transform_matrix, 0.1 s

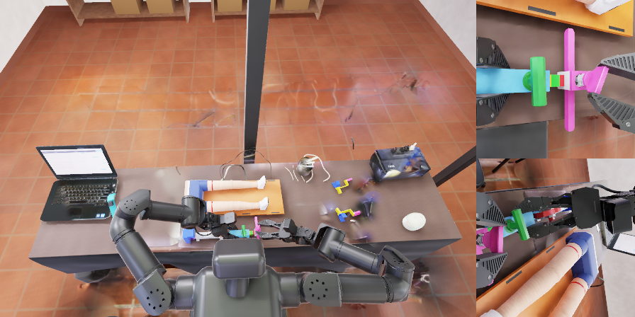R 295 -120 94, 29 81 -50, 94 -35 -2, 36. L 295 -3 23, 0 -50 -86, -100 -1 1, 30. Camera -82 -1 1339, 53 -2 -84, -4 -100 0
right matrix: 0.195 0.937 0.290 0.295 0.466 -0.349 0.813 -0.120 0.863 -0.023 -0.505 0.094; gripper: 0.036
left matrix: 0.012 -1.000 0.000 0.295 -0.865 -0.010 -0.502 -0.003 0.502 0.007 -0.865 0.023; gripper: 0.030

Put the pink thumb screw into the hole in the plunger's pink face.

right matrix: 0.196 0.937 0.290 0.295 0.468 -0.349 0.812 -0.121 0.862 -0.024 -0.507 0.091; gripper: 0.024
left matrix: 0.013 -1.000 0.002 0.295 -0.865 -0.012 -0.502 -0.003 0.502 0.005 -0.865 0.023; gripper: 0.019
